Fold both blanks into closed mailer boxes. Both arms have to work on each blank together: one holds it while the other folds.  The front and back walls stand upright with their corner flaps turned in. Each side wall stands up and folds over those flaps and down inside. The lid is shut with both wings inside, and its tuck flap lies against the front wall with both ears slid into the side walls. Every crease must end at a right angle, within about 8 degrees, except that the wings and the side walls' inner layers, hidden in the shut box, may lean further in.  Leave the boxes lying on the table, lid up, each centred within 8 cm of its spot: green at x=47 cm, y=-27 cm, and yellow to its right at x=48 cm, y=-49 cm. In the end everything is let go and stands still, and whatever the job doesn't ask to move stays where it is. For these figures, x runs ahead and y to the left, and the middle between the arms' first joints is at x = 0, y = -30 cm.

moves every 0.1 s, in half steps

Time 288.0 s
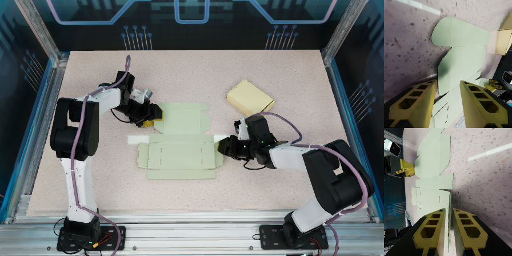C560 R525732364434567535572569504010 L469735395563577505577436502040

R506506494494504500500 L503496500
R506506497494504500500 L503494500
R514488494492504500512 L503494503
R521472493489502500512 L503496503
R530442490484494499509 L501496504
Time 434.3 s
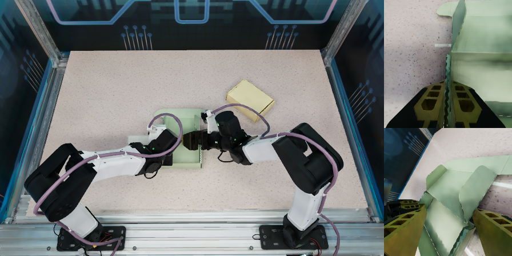C560 R501727373427552544568554549077 L471733364499582557600501500006

R489428509562502508500
R487428507561500509500
R487430504562500511500
R487432504554500511500
R487438504555500509500
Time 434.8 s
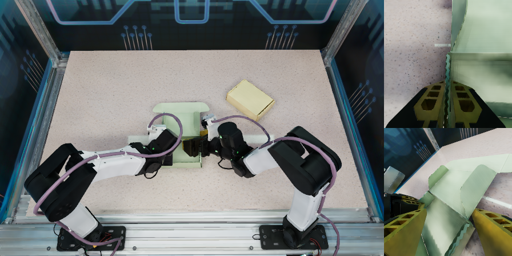C560 R501725372427542554568541560077 L472733364499582557600501500007

R487442502555500509500
R487448502550500509500
R487448502538500510500
R487448504530498510500
R487448504524498510500
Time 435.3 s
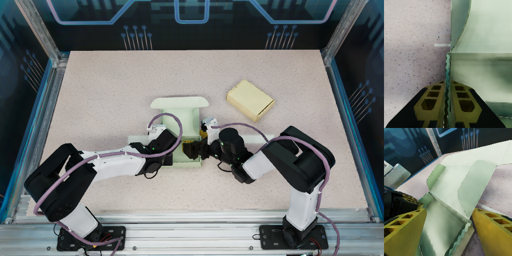C560 R501725372427535559568533565077 L472733364499582557600500501007

R487450504524498510500
R489452503521498510500
R489452503521500510500
R489456503517498511500
R490458504514498511500
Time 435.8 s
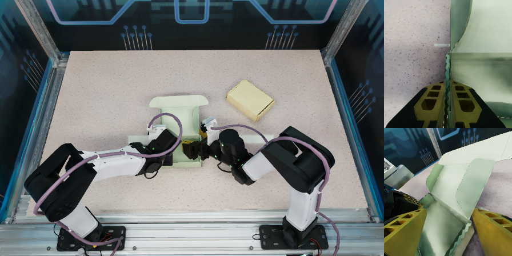C560 R500723372427532561569529567077 L472733364499582557600500501007

R490460504511498511500
R490468502509498508500
R492478500506498506500
R494488500
hold
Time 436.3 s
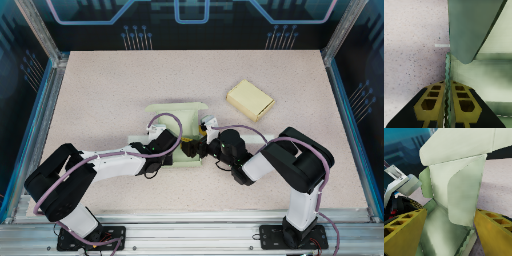C560 R499719372426525562567528569077 L471733365499582557600501501007

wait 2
R501504501
R500510500
R501514501
R501518501
R501518501
R501520501
R501520501
R501520501
R501520501
R501522501
R501522499
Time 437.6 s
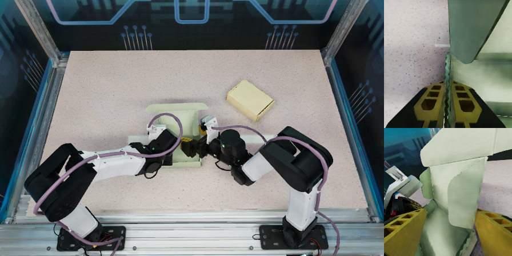C560 R499719373425524562566528569077 L471733365499582557600501501007

R501520499
R504518499494500497500
R504518499494500497500
R504516499494500497500
R504514499494500497500
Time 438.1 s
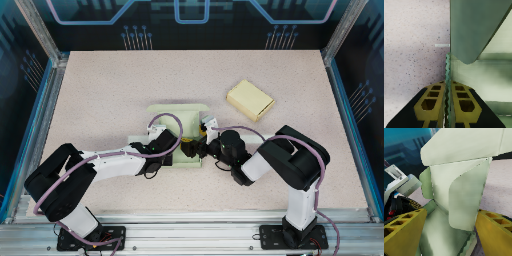C560 R498719373425523562566529570077 L471733364499582557600502500007

R503512497
R504512499
R504512499
R504512499
R504512499
R504512499
R504512499
R503510500
R501508499
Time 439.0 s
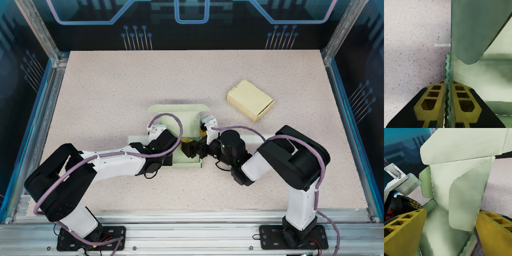C560 R499720372425524561566529570077 L472733364499583556600501500007

R501506499
R503504500
hold
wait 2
R516500498500502500506
R530500495501502499506
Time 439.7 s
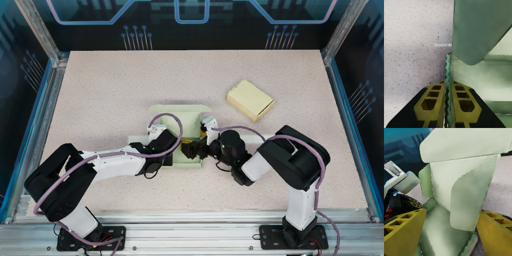C560 R499722371425526560566530569081 L472733364500583556600501500006

R556496491
R576484491
R572480492
R555464495494496509495 L497498500499498501516
R537442502485490516495 L497500500499500501516
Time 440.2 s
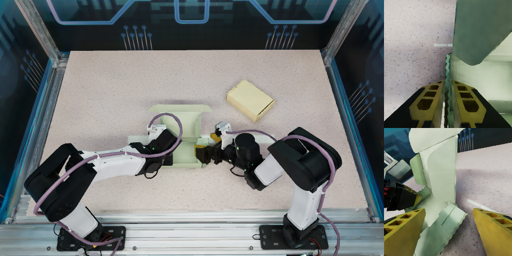C560 R511726369426532559567533566081 L472733365500582557600500500012

R540432505473486521494 L497480489500500503511
R542440502462484522494 L497460477
R533462510455482520494 L497438463
R526472517452480520494 L495420456504500501500
R519482521452480520494 L499428443513498504517
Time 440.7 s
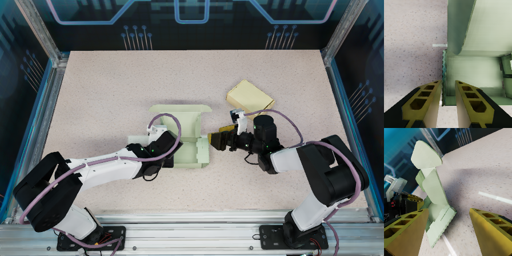C560 R521718373418534546557558558068 L474725360503582558600497498027

R519488524454482519494 L501444428518496507517
R513496515462484516494 L495468436517494511509
R506504514462484513494 L498488442519490513515
R503504517461484515494 L502504446521486513515
R500496523468488513494 L504510453521486513508
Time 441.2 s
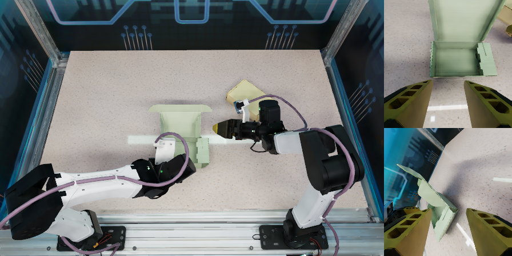C560 R523718377412536532547575547059 L482719348507575566600495495054

R495496528466488514494 L515522456523488514515
R483496528462488516494 L518522464528486514515
R485496527468490513494 L515514476526488511508
R483496523468490513494 L528514491530488507515
R482496519465488513494 L535518507534488502515
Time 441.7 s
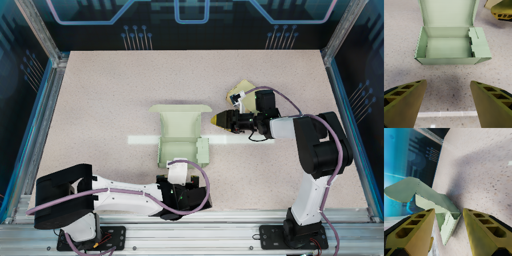C560 R520719383408534518538587530046 L490727338502567574600500497079

R480496520468490513494 L535522510533490504508
R470500510461488515494 L524524524524494501500
R462502496456488516494 L512512542520496497500
R469500497465490513494 L506502542516496498500
R463498492466488514494 L493502541513496504500
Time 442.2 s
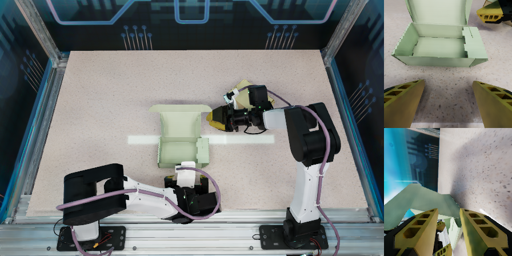C560 R515722385405529506530595511035 L496732341503561579600496500083

R463494495468488513494 L483506531509498511500
R462494499470490513494 L480504528509500514500
R466492498479492510494 L476506521507500515500
R470490496489494509494 L475508514507500515500
R473484502499496507494 L473508510506500517500
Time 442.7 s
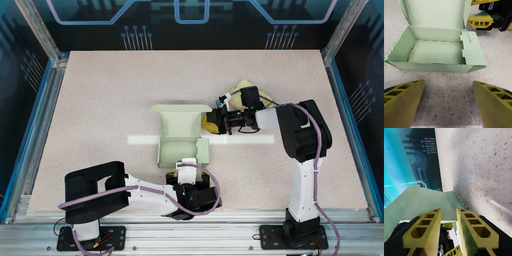C560 R510723383403525498525597494024 L497732343504560580600494499083

R476482504506498506494 L473508510506498517500
R480484506507498504494 L473508510506498517500
R487486502507498504494 L473508510506498517500
R490488496509500503494 L475506509506498514500
R494490497509500503494 L480502506504498510500
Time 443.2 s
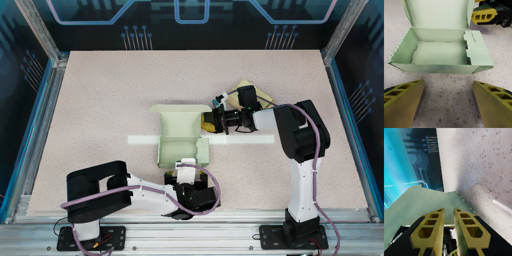C560 R507722383403524497524597493013 L495733344501558581600499500083

R494490497509500503495 L489500503501500507500
R496486501510500501495 L493500501
R496486504510500501495 L494500500
R497486503510500501495
R497486503510500501500
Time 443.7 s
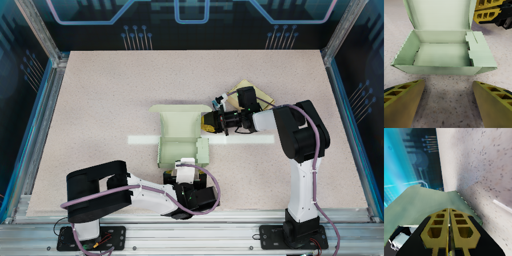C560 R507722382403524497524597493000 L494733345500558582600500500083

R497486503510500501500
R497488503507500501500
R499488501507500501500
R500488503506500500507
R500490503
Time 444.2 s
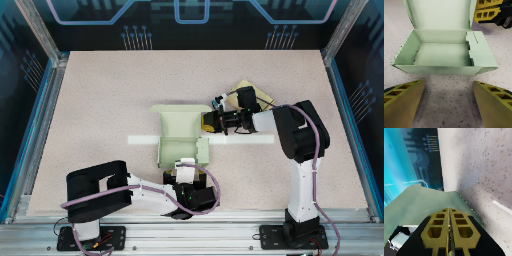C560 R507722382403523497523597495000 L494733345500558582600501500083

R500490503
R500492503
R500496503
hold
hold
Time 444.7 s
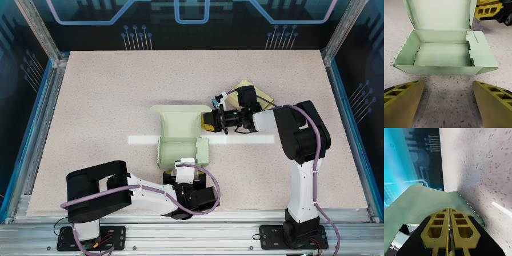C560 R507721383403523497523597498000 L494733345500558582600501500083

hold
R530500504499504496500 L484492493494502489495
R559498508500506494500 L465486488488504477495
R568496508501508493500 L463480486486506472494
R583496498503512483514 L473476488484508462494
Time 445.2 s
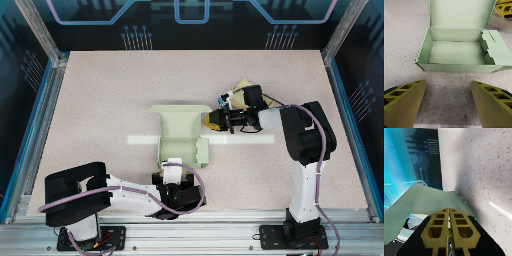C560 R513720384403526501526597499003 L484731343502561579600497500076

R585496479501514473507 L481482487481510456494
R569500470498512473500 L487492487481512462494
R546508453501516467500 L483494489480514458494
R525524443502520463506 L480494489478516454494
R514528438504524459513 L466494489475518448494
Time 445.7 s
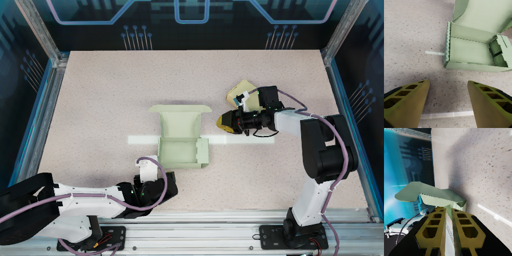C560 R523716379409540512540591502007 L472731342513568572598480501066

R505520446511526457511 L467490490475520445494
R504514456514530457511 L483492506477526444494
R510514465515534456507 L493494518477530446494
R504518476517538457510 L513496535477536446494
R498524484517538457507 L533490546481540442494
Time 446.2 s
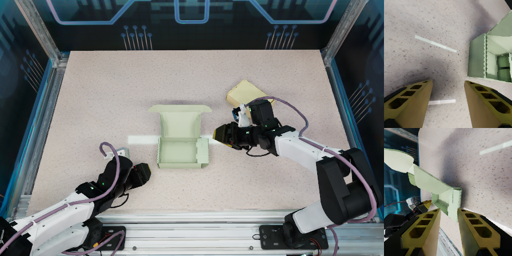C560 R521716364426562528566575507029 L455734348531573561587453512054

R491534489517540457511 L560482559488544438494
R490536496518542459507 L571488559487544439494
R500500500500500500500 L500500500500500500494
R500500500500500500500 L500500500500500500494
R507496507 L504496513501500499494
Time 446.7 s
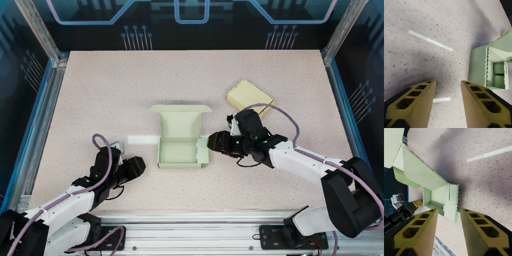C560 R518718360438570535576565506038 L453734352535572559584448514042

R489500494 L506490500503502497494
R491500497 L507492499503502497494
R501502504 L506494500500502497494
R501502504 L504496504501502499494
R501502504 L506498506501502499494
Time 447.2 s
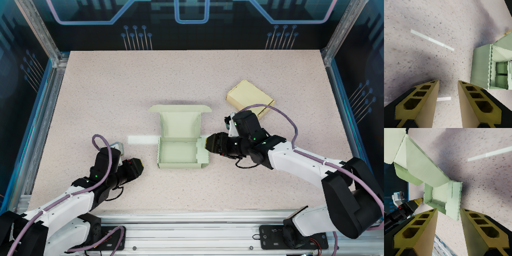C560 R517718359437570534576565508038 L452735351534574559585449515032

R501502504 L506496506503502497494
R501502504 L507496507503502497494
R501502504 L507494507504502496494
R501502504 L509492508504502496494
R501502504 L509492508504502496494
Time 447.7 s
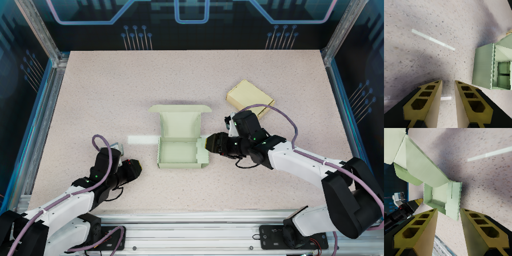C560 R517718359437570535576565508038 L451736350533575558585450516020

R500502503 L510490510504502496494
L510490510504502496494
L510488510506502494494
L510488510507502496495
L510486510507502496495
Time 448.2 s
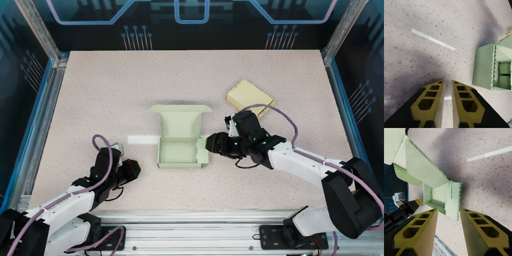C560 R517718359437570535576565507038 L451736351533574558585450516010

L509490508504502496495
L507492504503502497495
L506494503
L504496501
L504496501
L504496501
L503496500
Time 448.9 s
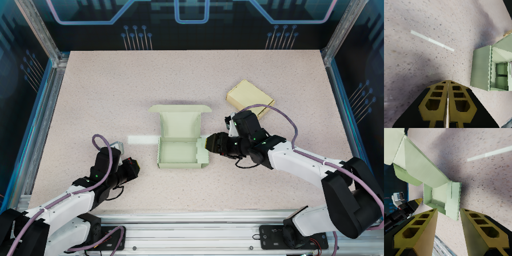C560 R517718359437570535576565507038 L452735352534573559585449515000

L501496501
L501496501
L501496501
hold
hold
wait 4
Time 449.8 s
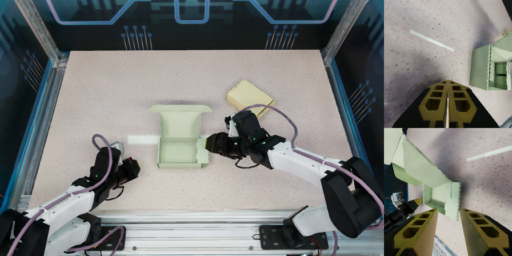C560 R517718359437570534576565507038 L452735352534573559584448515000

R500500500
hold
hold
hold
hold
hold
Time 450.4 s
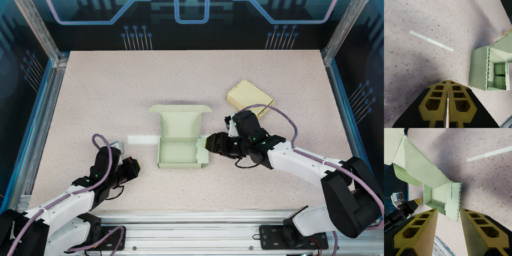C560 R517718359437570535576565507038 L452735352535572560584448515000

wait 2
R499508499506512489500 L510500504497508492500
R496516501513522479500 L520496508496516482500
R494520503517532472507 L528492514494524475500
R503524508519540466507 L537486517498528470500
R506536514515536470500 L545478519502532466500
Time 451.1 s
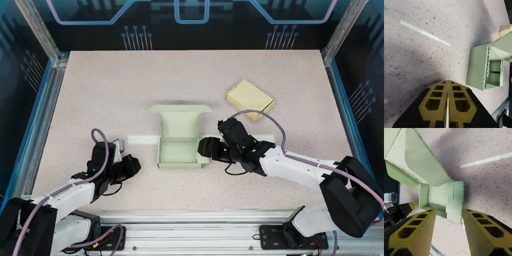C560 R513720358450574545584554505044 L454735353546572551579440513000

R503546517510528473500 L548474522504534465500
R503540520507520484500 L551478528507528473500
R500526517506514491500 L551482531508520483500
R496510516507508499500 L548486528510512490500
R496506510506506500500 L538490521508508491500
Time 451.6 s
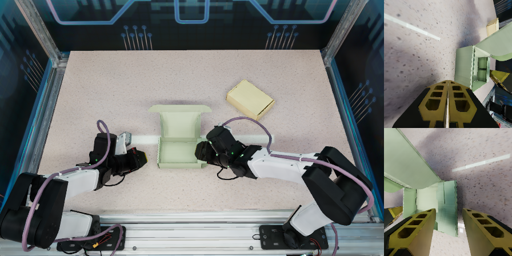C560 R512728359461577551589546499044 L462734358560566545573432504000

R499506507 L533494518506504494500
R503504503 L524498518504500496500
R504504501 L526500517
R506506500 L521502518
R504506499 L514502517
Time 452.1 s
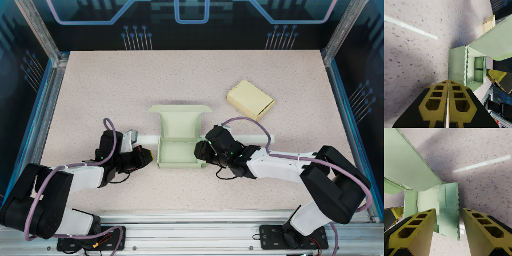C560 R512728360461576552588547499044 L466733359562565544572430501000

R504506499 L514502517
R504506499 L514502517503494500500
R504504499 L513504513
R503504497 L507504513
R503504497 L503504511503494500500
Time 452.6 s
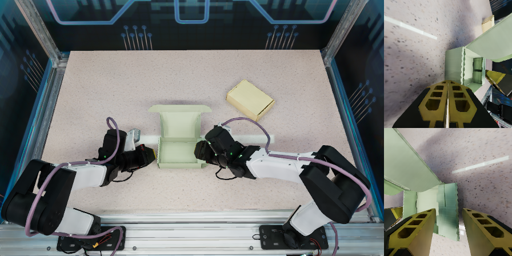C560 R512728360462576553589546498044 L468733360563564544571430501000

R503504497 L502504510
R501504499 L502504510
R503504497 L500504508
R501504499 L500504506
R501504499 L501502504
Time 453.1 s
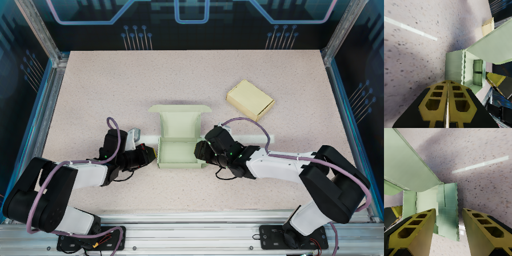C560 R512728360462576553589546498044 L468734361562564546571430502000

R501502499
L499504499
L497504497
L497504497
L499504496
L499504496
L499504496
L499504496
R493504496 L500506494
R484506496 L501506493
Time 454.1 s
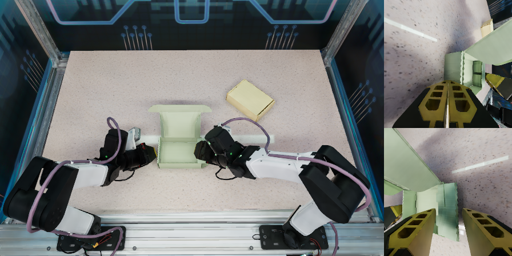C560 R512728360462576552589546498044 L469733362562563547571430502000

R484506496 L501506493
R482500502 L501506493
R479490507 L501506493
R479486510504502504500 L501506493
R473484513504502504500 L501504493
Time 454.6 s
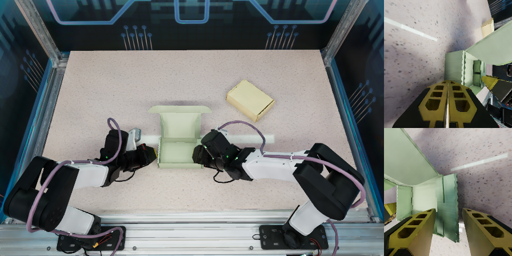C560 R511731358463578550590544497044 L469734362562564546571430502000

R470480516506502506500 L501502496
R470478516507502504500
R473476516507502504500
R478476517507502504500
R480478517506502506500
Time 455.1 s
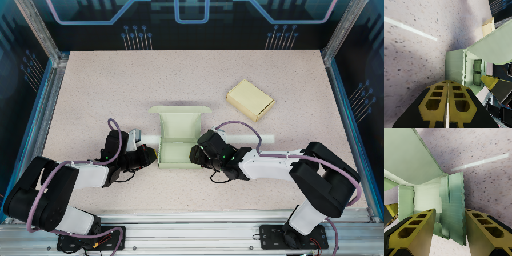C560 R508731358463578550590544498044 L469734361562564546571430502000

R485480516506502506500
R486480514506502506500
R486480514506502506500
R485480516506502506500
R486480514507502504500
R487484510506500503500
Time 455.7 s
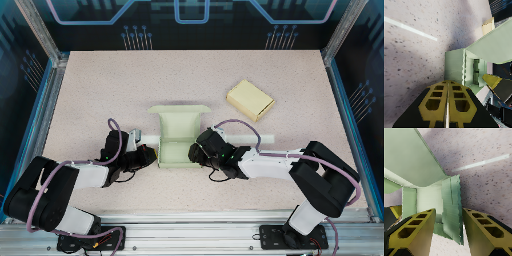C560 R507730359462577552589545498044 L469734361562564546571430502000

R492490506
R497496503
hold
hold
hold
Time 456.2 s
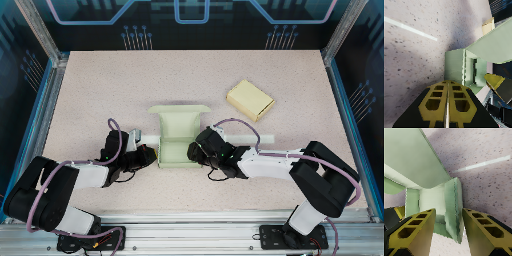C560 R506729360462576553589546498044 L469734361562564546571430502000

hold
R504502499500500489495
R508502500498500476495
R510508498498500462494
R514518491495498453494
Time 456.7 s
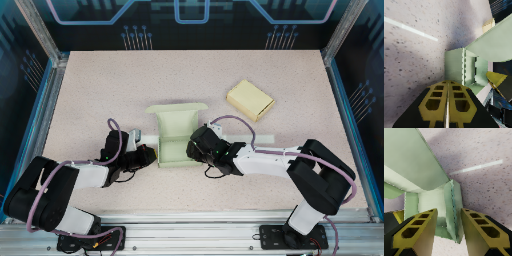C560 R506728362470578555592538497037 L469734361561564546571430502000

R518528484494496446494
R520530480492494445494
R521528479492494448494
R524528479492496453494
R525528477491496460494
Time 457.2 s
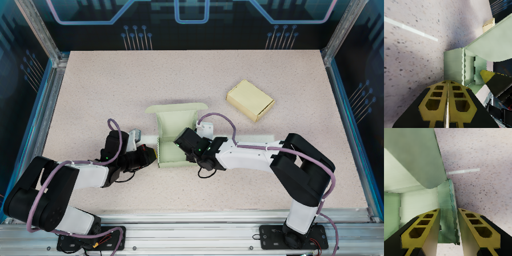C560 R506730363492583556599513496027 L469734361561564546572430503000

R527528479490496465494
R525524477490494473494
R525520477490494479494
R522516477490494485494
R521516479491496486494
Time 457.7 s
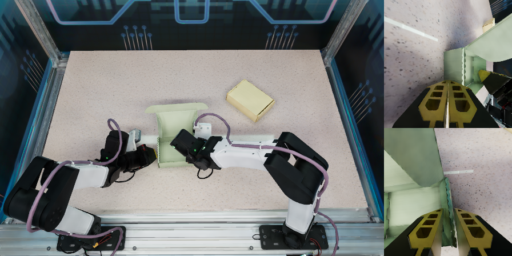C560 R508731362498583555600505496017 L469734361561564546572430503000

R518516479490496487494
R515516479491496489495
R513514479490494490495
R511514480491494492500
R510514482490496493500
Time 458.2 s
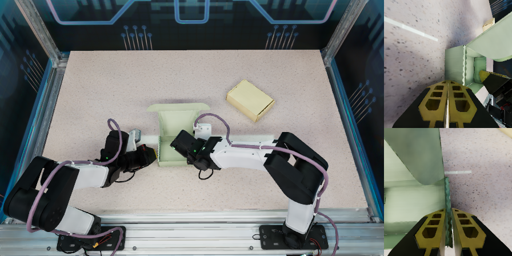C560 R509732362501583555600501498008 L469734361561564546572430503000

R508514483490500496500
R506512486491500497500
R507512487493500499500
R506510489493500499500
R504510490
R506510491
R506510491
R504510490
R504510490
R506510491
R506510491
R506510491
R506510491
R506510491
R504510490
R506510491
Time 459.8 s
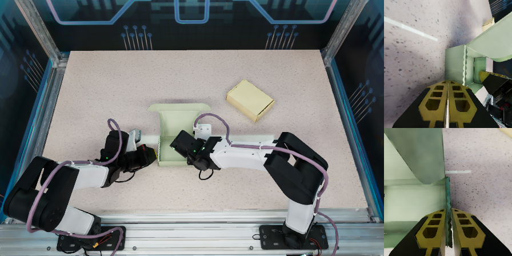C560 R509732361501584555600499498007 L469734361561564546571430502000

R506510491494500500516
R506510491496500499516
R506504500501502499510
R504492516510504498500 L496502504
R503488517511502500500 L494502506
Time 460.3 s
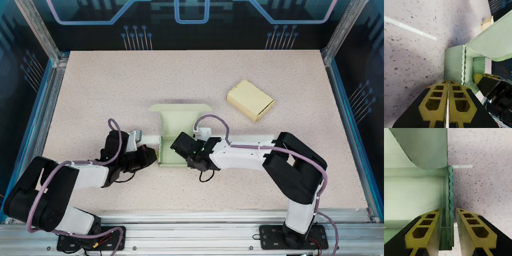C560 R509734358500588548600500499023 L469734360563563545570429502000

R503488517510502498500 L494502506
R504466516510502498500 L494502506
R500442514510502498500 L494502506
R499422504510502504500 L494502506
R493402499509502511500 L496502504
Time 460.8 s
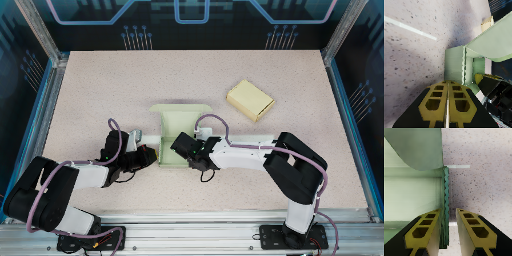C560 R511733357504588548600496499023 L469734360563563545570429502000

R500402503509500523500 L482494502
R509412511506502531500 L469486497
R519430513500500534500 L456480471504498513500
R528452508495500534500 L447482443503496523500
R523462517491492541495 L462496410503494534500
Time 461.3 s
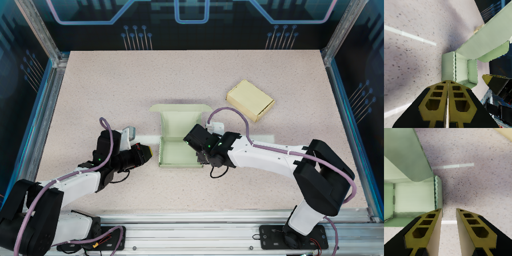C560 R517724356495589546600508495022 L465725359560560553572431496000

R509462525492486551495 L472518394498490542500
R499458538494480561494 L497538394496486550509
R488452541495476565500 L505548409496476552509
R479450544498472568495 L509552439502468555522
R474446544499470569500 L507542470512460556517
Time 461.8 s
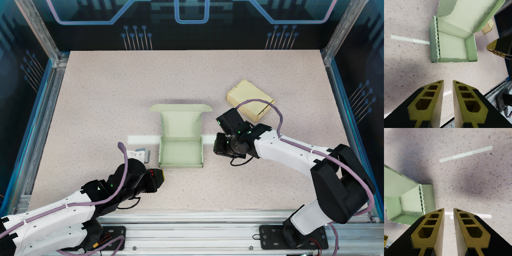C560 R526725361472590533594533492013 L474726339547569554586451488019

R468444547502470569500 L514522503523456556529
R464442551504470571500 L530498521534460551520
R462448553504470568500 L538490529539464546531
R464456554502470566500 L540492528540470545521
R465452558504470568500 L536502529539474546531
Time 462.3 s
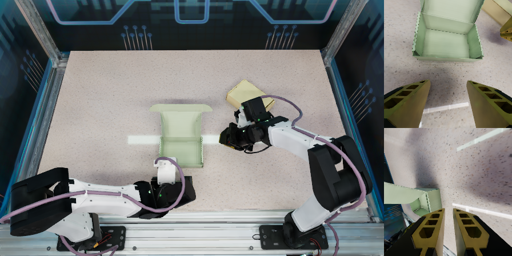C560 R528726367445580522581558491012 L487728338521571567597477493063

R463438567508472569500 L529508528537480545520
R460432573512472571495 L512516534534484539511
R460434570512474571495 L499522538529486534500
R463440567512474571495 L483518540521490527500
R468442564509476571500 L479512541516492518500
